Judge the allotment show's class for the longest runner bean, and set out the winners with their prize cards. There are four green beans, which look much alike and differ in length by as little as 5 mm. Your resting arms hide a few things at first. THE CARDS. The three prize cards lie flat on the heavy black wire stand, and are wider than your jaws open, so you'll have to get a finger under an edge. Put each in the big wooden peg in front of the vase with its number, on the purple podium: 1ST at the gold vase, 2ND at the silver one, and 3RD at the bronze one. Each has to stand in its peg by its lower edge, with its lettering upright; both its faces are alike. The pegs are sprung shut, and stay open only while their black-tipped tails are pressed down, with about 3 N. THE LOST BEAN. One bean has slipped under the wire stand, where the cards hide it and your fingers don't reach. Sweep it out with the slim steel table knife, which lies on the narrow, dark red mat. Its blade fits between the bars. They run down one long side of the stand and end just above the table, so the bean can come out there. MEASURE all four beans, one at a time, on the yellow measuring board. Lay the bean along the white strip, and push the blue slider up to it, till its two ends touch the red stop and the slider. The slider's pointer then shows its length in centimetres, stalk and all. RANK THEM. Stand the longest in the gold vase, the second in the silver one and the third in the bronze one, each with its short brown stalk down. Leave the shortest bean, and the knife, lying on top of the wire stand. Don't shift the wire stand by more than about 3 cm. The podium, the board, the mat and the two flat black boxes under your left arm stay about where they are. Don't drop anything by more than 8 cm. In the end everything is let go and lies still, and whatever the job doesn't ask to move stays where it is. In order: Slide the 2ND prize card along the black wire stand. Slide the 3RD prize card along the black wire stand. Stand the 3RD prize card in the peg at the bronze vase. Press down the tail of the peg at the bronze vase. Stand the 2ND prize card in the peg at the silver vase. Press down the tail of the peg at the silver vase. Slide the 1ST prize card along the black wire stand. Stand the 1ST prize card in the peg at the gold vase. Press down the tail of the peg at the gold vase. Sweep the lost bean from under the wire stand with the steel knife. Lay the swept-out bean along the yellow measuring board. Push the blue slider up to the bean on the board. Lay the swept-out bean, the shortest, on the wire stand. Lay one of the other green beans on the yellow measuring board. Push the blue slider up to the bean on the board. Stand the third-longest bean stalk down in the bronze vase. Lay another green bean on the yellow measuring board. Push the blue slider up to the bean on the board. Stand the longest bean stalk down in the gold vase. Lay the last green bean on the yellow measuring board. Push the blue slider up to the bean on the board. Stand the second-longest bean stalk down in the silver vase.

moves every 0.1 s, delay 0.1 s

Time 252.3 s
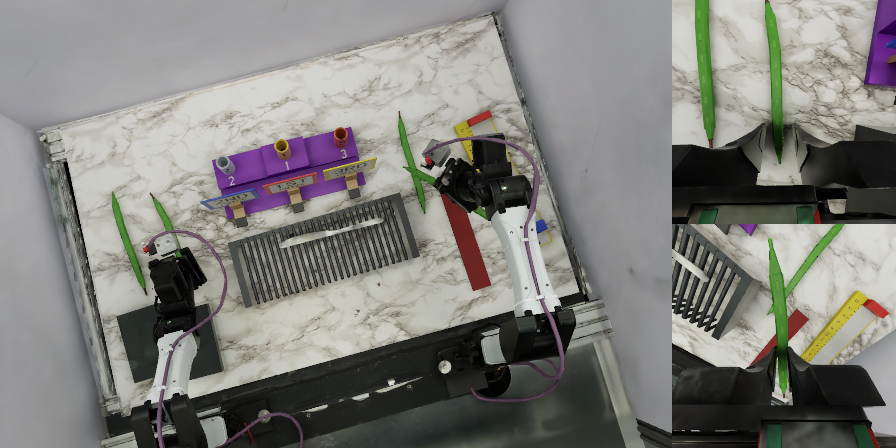C583 R555803304465591522556502583017 L403834270473571565592499540041

R443480453502470501490 L500500500500500500460
R445485455502472501490 L501500500499501500472
R445487457503472501490 L501500501500501500484
R445489458503473501490 L501482499500501500484
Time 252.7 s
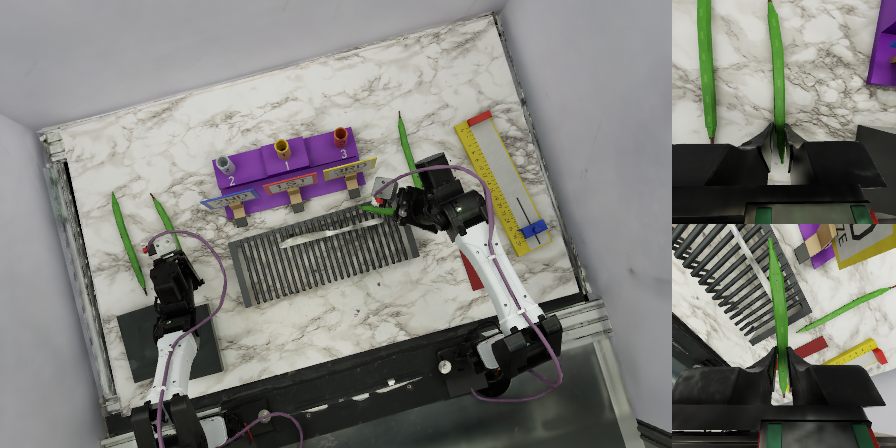C583 R532802290460591507523502597017 L402834270472571564591499540016

R445490459503473501490 L502465497500501500484
R446493463502474501490 L505445492501503500490
R447496469502475501490 L507427495504505501490
R458501481503482502490 L514419492509513502490
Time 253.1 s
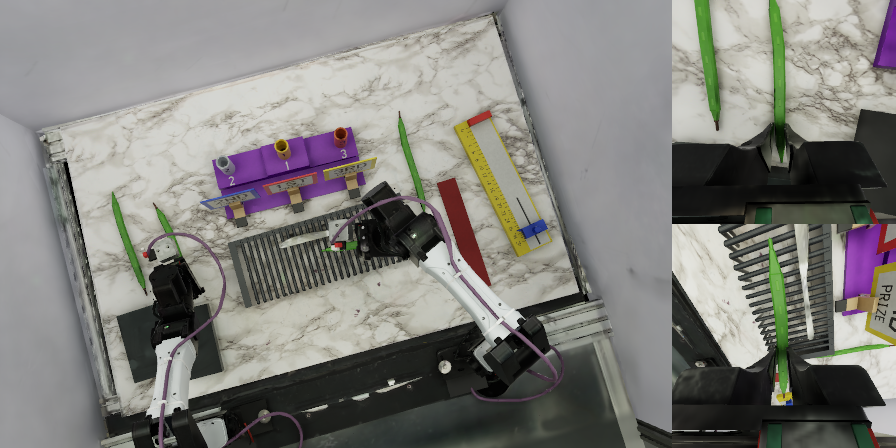C583 R516803277460592496496503600017 L403833264473577558591501541016

R468502490503488503490 L520420488513521502490
R480505498504495504490 L527430477512528502490
R484510502504498505490 L531439471511532502490
R489512502504499504490 L537449469509536502490
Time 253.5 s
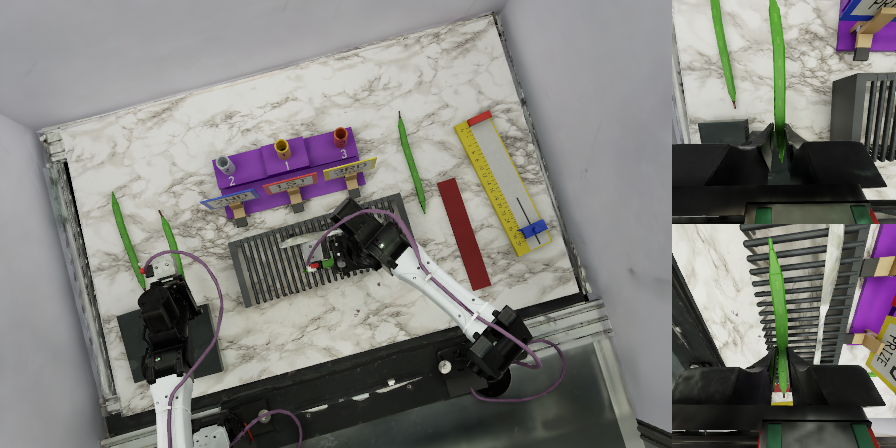C583 R504809271463592489480504598017 L408815255481576562595500530016

R493510502503500503490 L541456468507539501490
R494506505503500504490 L543461478507542501490
R496504506503501504490 L544463488508544501490
R498499505503501503490 L543462504511545501490
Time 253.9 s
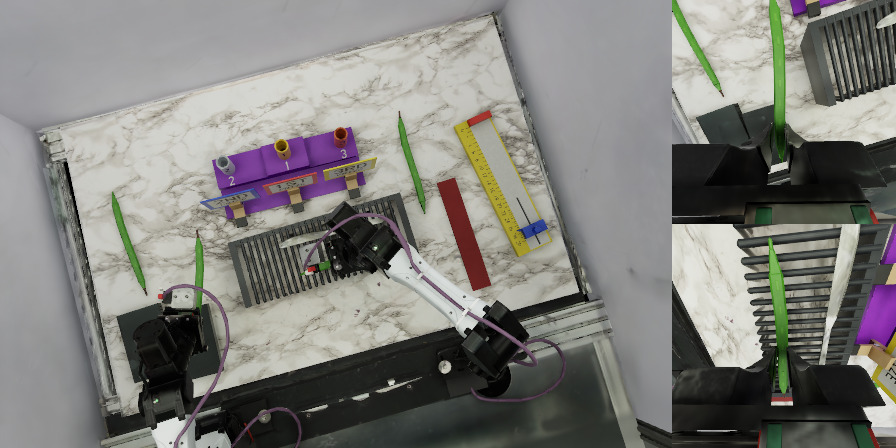C583 R502816270462592489478503598017 L419806239505578562600497496016

R499496504502501502490 L543459515514546500490
R500496504502501502521 L542461525516546500490
R500496504502501502521 L544465530516547499490
R500496504502501502519 L544468534516547499490
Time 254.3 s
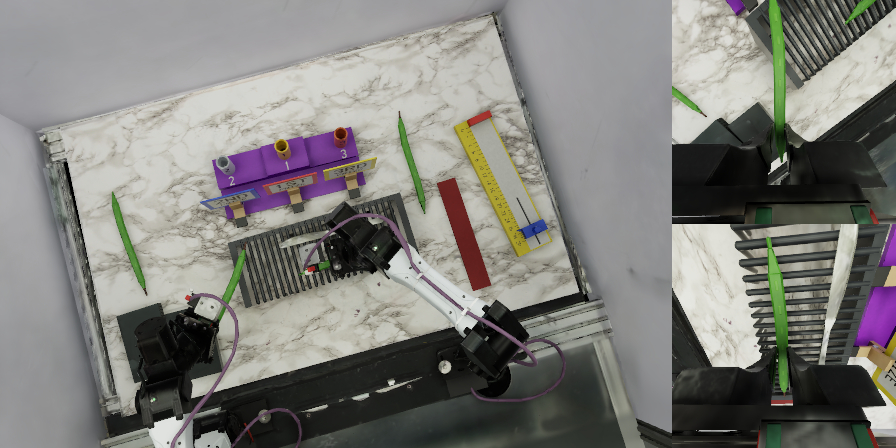C583 R501816271461592489478502598026 L430803236530579553591492460016

R502495503 L544469536517546498490
R507480503 L544469538518546497490
R511464503 L545470537518545496490
R511447503499498506514 L546473539518543496490
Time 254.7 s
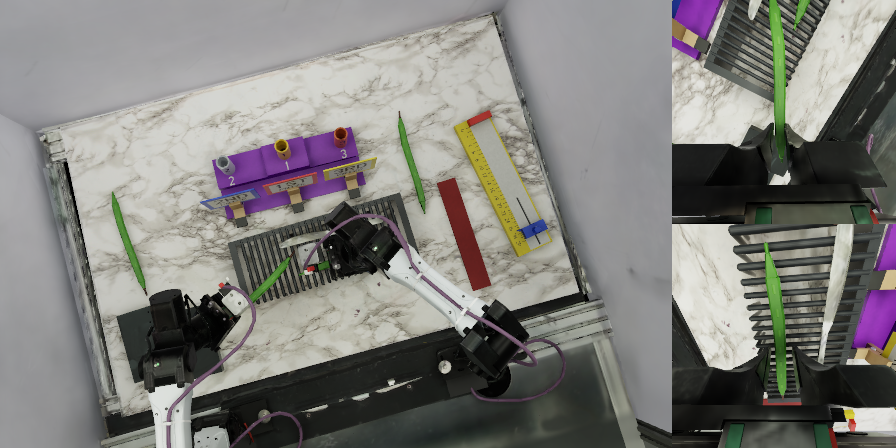C583 R501817271460591490478501598036 L439802240549579538572489431016

R509432504498495514514 L548477539517540495490
R505429503495491524510 L547482539516531495490
R502430497493487530500 L544486538516523494490
R497436491491484533500 L541489538516514494490
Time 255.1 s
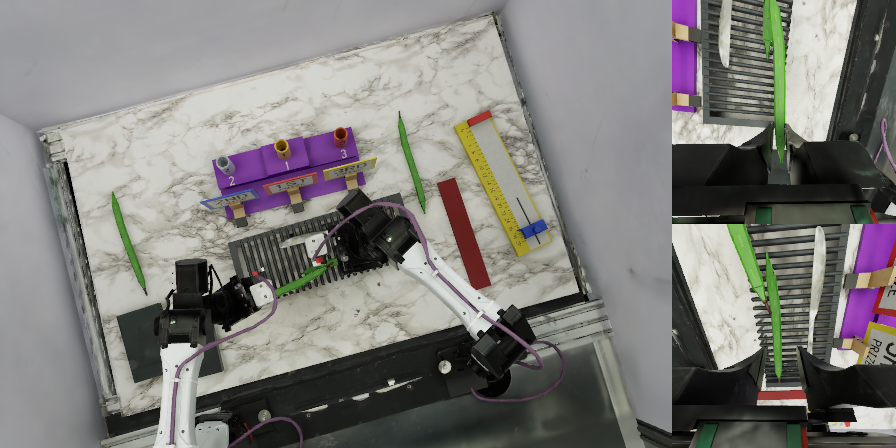C583 R503805274452586486476502597050 L451803247561578517540488409016

R493441488491483534500 L540489543517509493490
R492452487494486527500 L532484542518506493490
R493462488497490519500 L524479538517503493490
R495470488499493512500 L517475533517502493490
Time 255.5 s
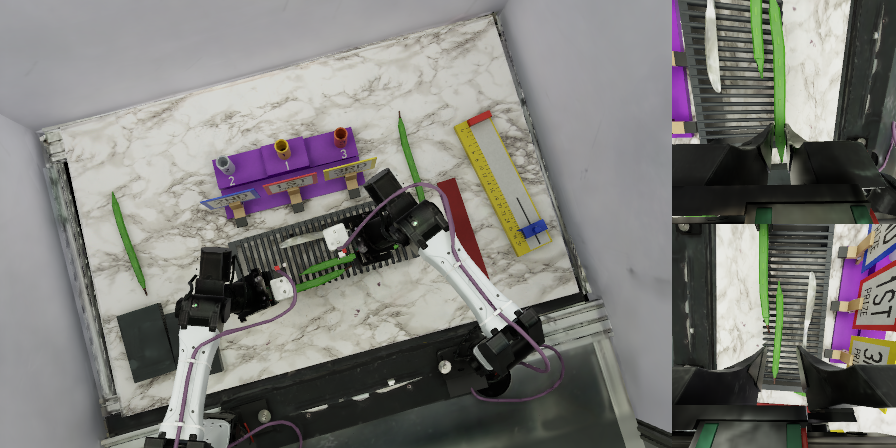C583 R503795275435571474466504594050 L458808251562577511533487406016

R497474492500496509500 L515473530516502493490
R493482492501497508500 L515474528516503494490
R489490491501497507500 L515474527515503494490
R486499491501498506500 L514476524514503494490
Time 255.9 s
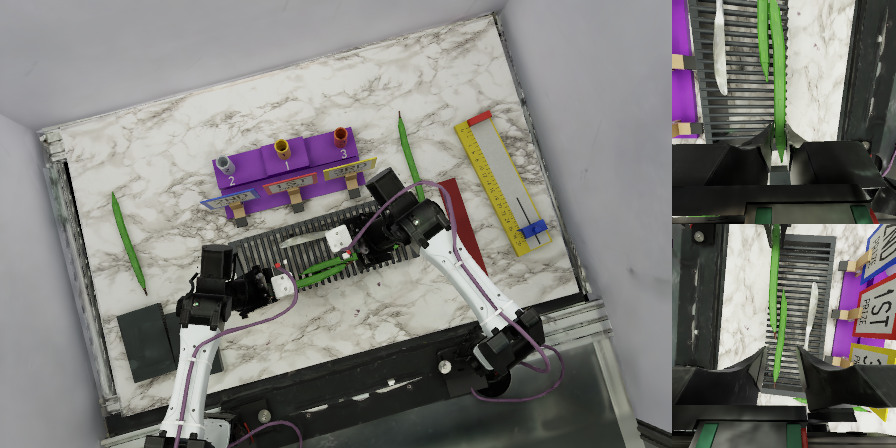C583 R502794273432567470463504593050 L459806253563576514533490406016

R484507490501499504500 L511482518511503495490
R483512489501499504500 L506489511507502496490
R482511491501500504500 L503494506504501498490
R482511493501501504500 L501496503
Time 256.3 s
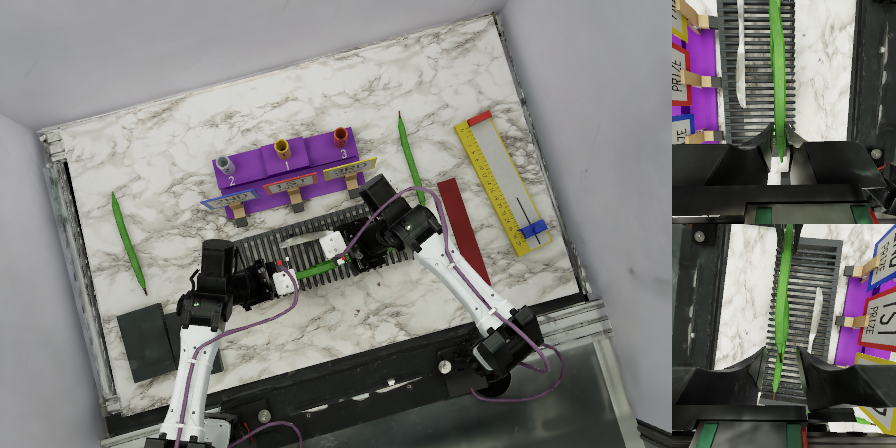C583 R498799270432566468461504592050 L462802258567572519531497405016

R482511495502502504500 L500498501
R486506497502502503500
R491500499502502502500
R494494502502502502500
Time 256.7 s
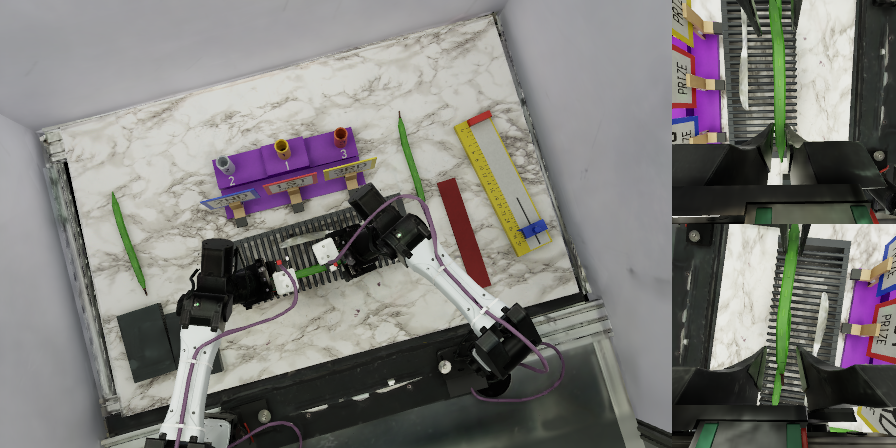C583 R494804268431565468460503592050 L462802259568571520530498405016

R497494502
R498495501
R499495500
R499495500
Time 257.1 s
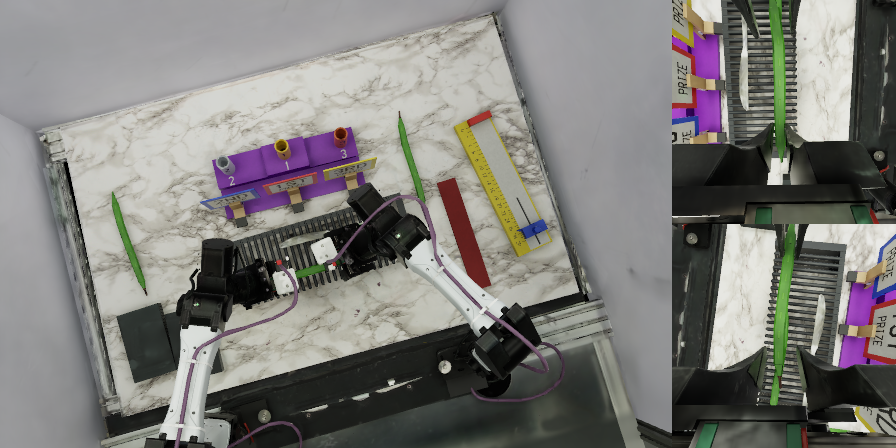C583 R493803269430564469461502592050 L462802259568571520530498405016

R500496499
R500496499
R501497500
hold
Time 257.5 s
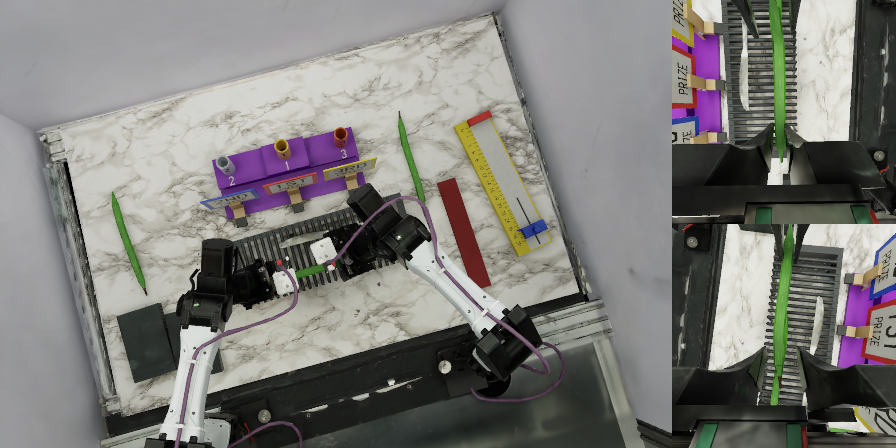C583 R493802269429564470462501592050 L462801259568571520530498405016

R501502501
R501503500
R501503500
R501502500
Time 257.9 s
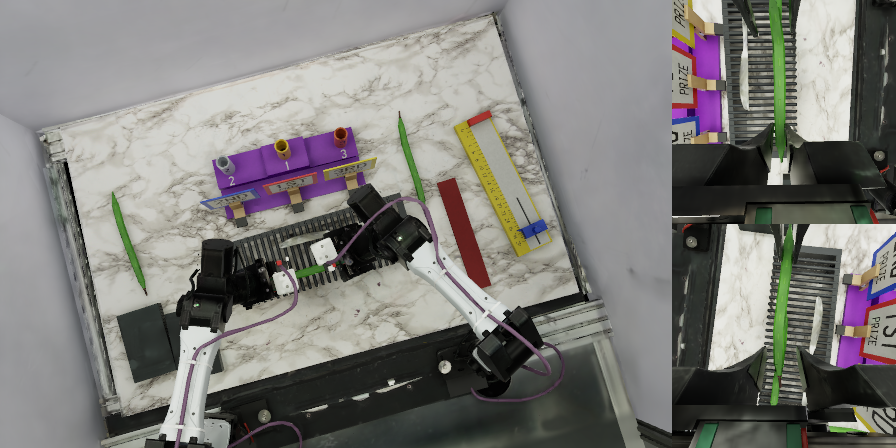C583 R493802269429564470462501592050 L462801259568571520530499405016

hold
hold
hold
R501501497500500500482
R501501495500500500482
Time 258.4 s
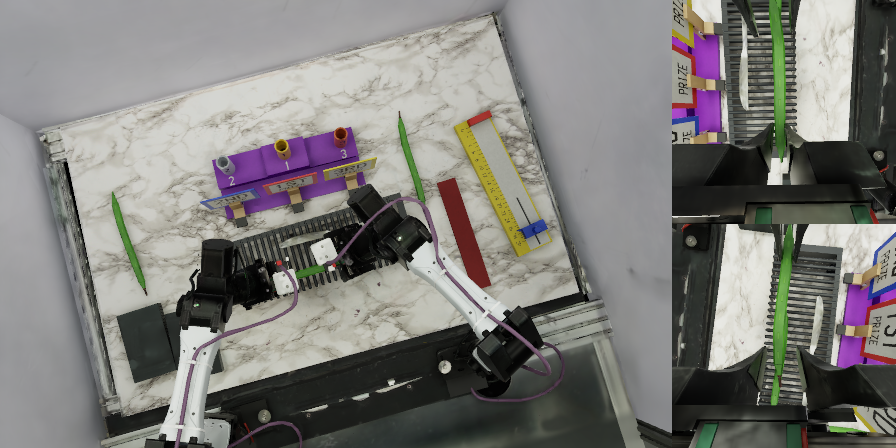C583 R493802269430564470462501592048 L462801258568571520530498405016

R501501495500500500460
R500498497500500501467
R499496499501500501478
R499496500501500501486
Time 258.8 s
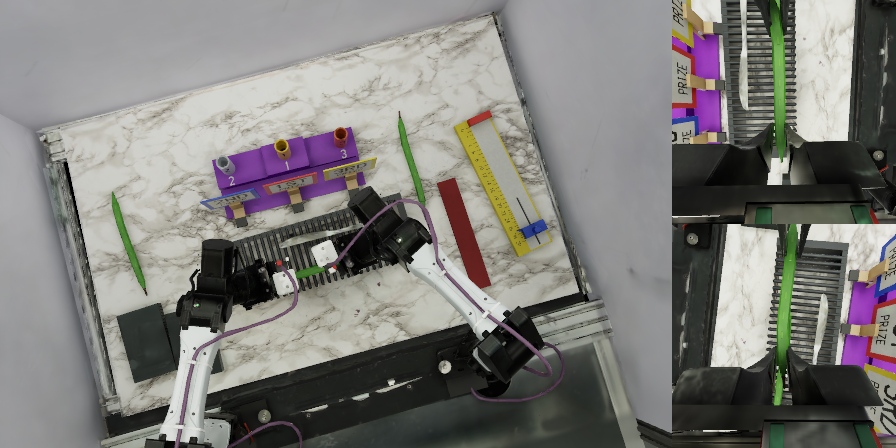C583 R494803267430565470462502592015 L462801258567571520530498405016

R499495500501500501486
R499495500501500501486
R499496500
R498496500
R498497500
R498497500 L499502500
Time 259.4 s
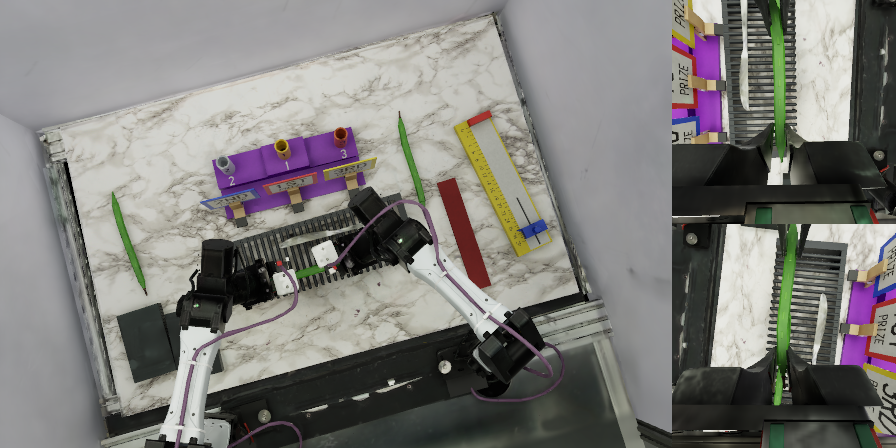C583 R494803267430565470462502593015 L462801258567571520530499405016

R498497500 L499502500
R498498500
R498498500 L499502500
R498498500
R498498500 L499502500
R498498500
R499498500
R499498500
R499498500
R499498500
R499498500
R499498500 L499501500500500500528
R499498500 L499501500500500500528
R499498500 L500501500500500500526
hold
R501502500
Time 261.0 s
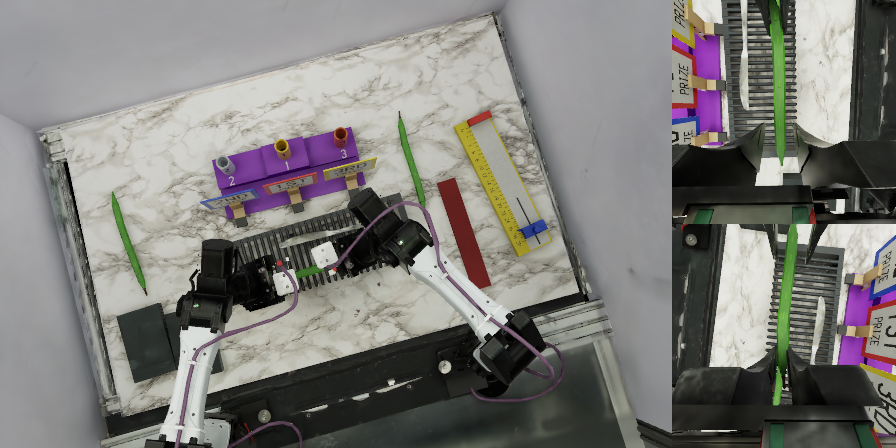C583 R493802267429565471462500592015 L462801258567571520530499405043

R501502500
R501502500
R501502500
R501502500
R501502500 L494487498
R501502500 L487472496
R518500503 L476461494500496500500
R536498506 L467453493501492500500
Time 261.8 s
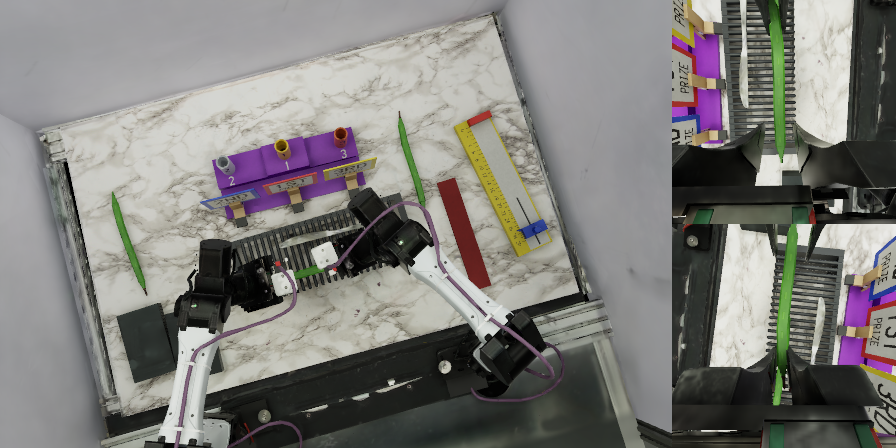C583 R493802267429564471462500592015 L460798258567572521531499405043

R553496507500505499490 L456467489500482499500
R566493508501511499490 L448479487500474498500
R570493503502520499490 L443490489500467497500
R569494501503526499490 L440499492500463497500
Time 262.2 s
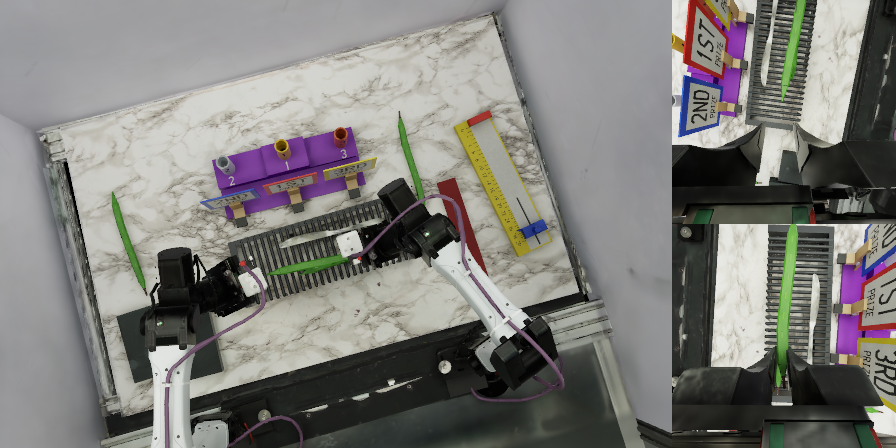C583 R507800272427564478471499596015 L446789258562571535548501412043

R566498503503532498490 L440504499501461497500
R562500509503536498490 L438505505502460497500
R563504517503539497490 L437507509503460498500
R565507522503541496490 L435509512504459498500
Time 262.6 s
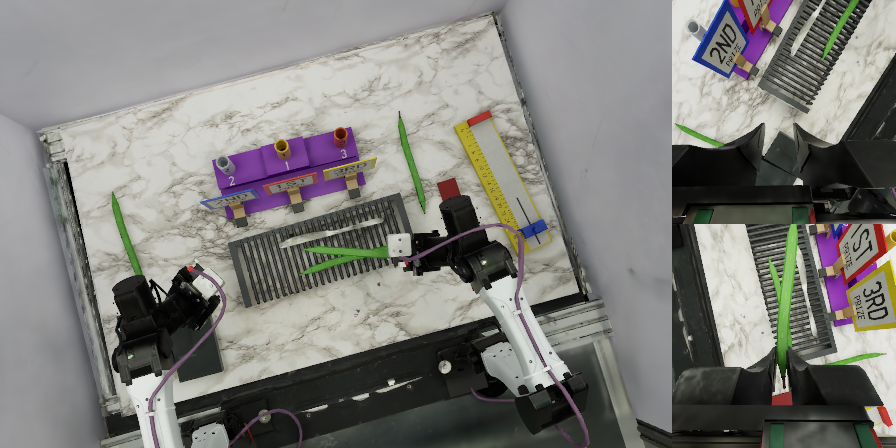C583 R527795272422563504500495600015 L427791255546570555578499437043

R570512527502542495490 L434514515504459499500
R572514530502541495490 L433516518505459500500
R573519533502539494490 L431520522506458501500
R572522534502536494490 L429523526506458501500
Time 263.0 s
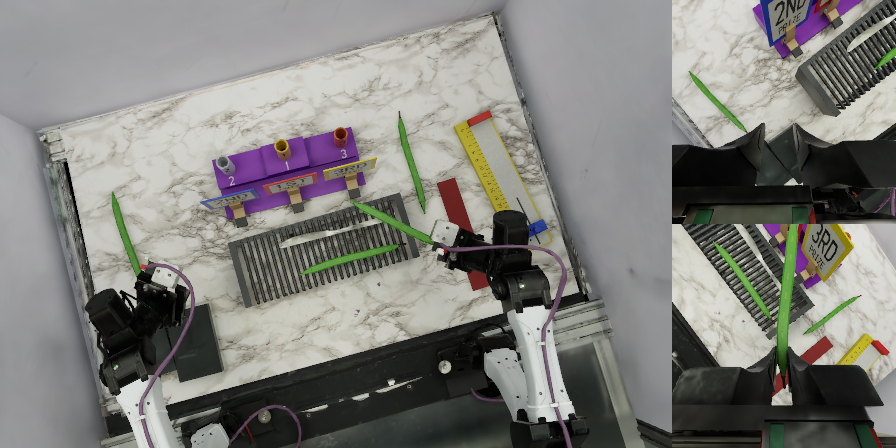C583 R547794278431562536540491591015 L409797257522570568596498472043

R570525536502532493490 L426529528506457501500
R570525538502530493490 L424532529506457501500
R570527541502528493490 L428533527507459502500
R571529542501528493490 L432532526507461503500
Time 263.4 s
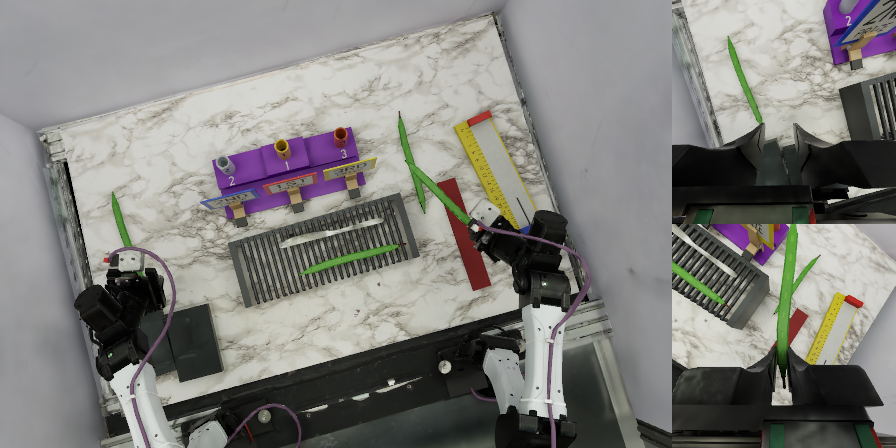C583 R566798288447563557566488574015 L390808262495570571600498510043

R571530541501527493490 L447532522508470504500
R571529540502527492490 L461532518508479504500
R564530534502522493490 L474530513507487504500
R557530528502517493490 L481526512507491504500
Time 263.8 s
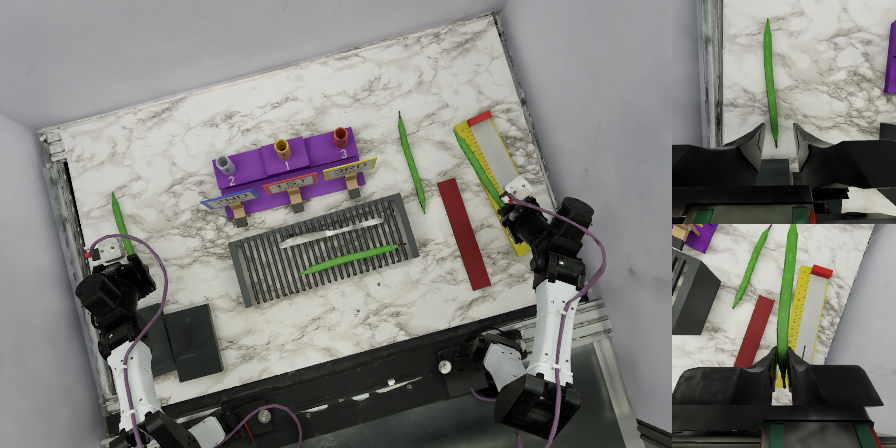C583 R582804298462564566580487559015 L379821267477570568594499533043

R545533520502512494490 L485517511507494504500
R536536514502508494490 L487511509506495504500
R525538508502505495490 L489507508506496504500
R517540504501504495490 L490507507505497503500
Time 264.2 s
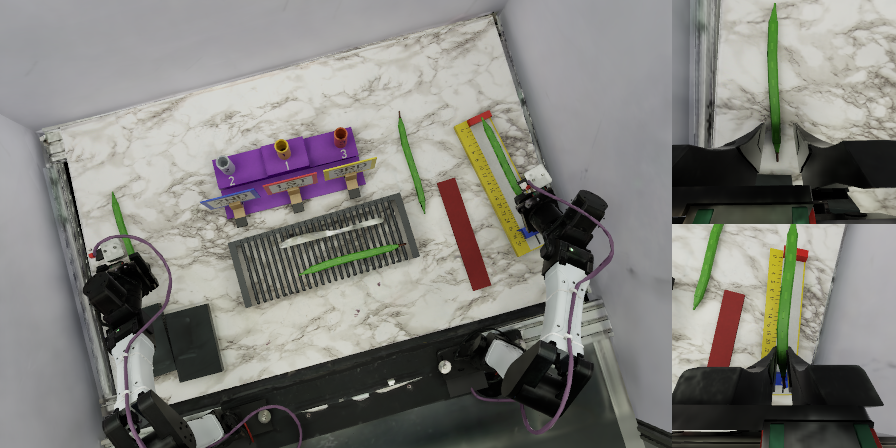C583 R595814305472565571586485548015 L376830268473569568593499538043

R512530502501502495490 L492511504504497502500
R510519503502502495490 L493513503503497502500
R510510503502502494490 L493508503503497502500
R509508501502502495490 L493503503503497502500
